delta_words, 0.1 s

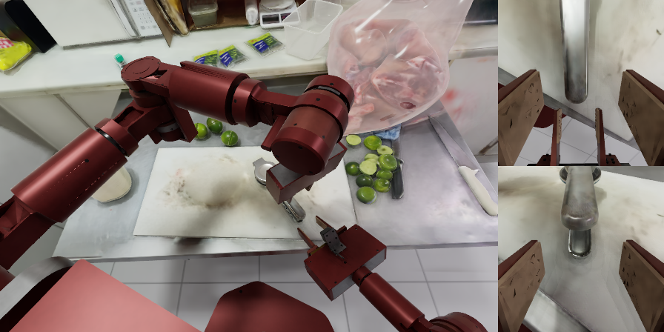R 98 562 180, -47 42 77, 85 0 52, 46. L 65 483 240, -4 100 8, 85 -1 52, 44. Base. Head 25 58. Camera 611, -7 84 54, 100 9 0

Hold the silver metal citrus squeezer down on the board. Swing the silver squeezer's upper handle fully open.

R left 8 down 7 away 9 tipaway 0 close 6 L left 1 down 17 near 2 tipnear 4 tipright 2 close 1 B500500500 E499500
